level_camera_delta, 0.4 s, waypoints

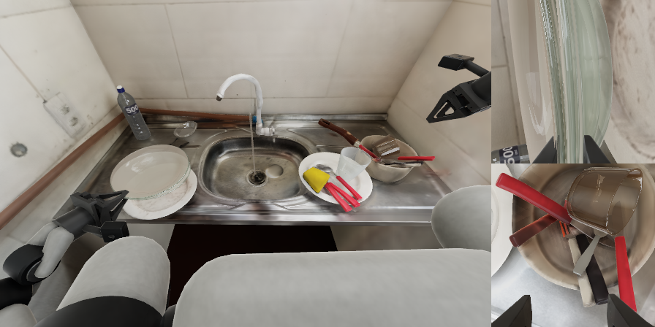R 492 265 422, -15 91 38, 92 0 38, 37. L -319 406 281, 37 33 87, -12 94 -31, 11. Base. Camera 523, 0 72 70, 100 1 0

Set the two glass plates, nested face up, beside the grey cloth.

R500500500500500500501 L500494501502500499489 B500500500
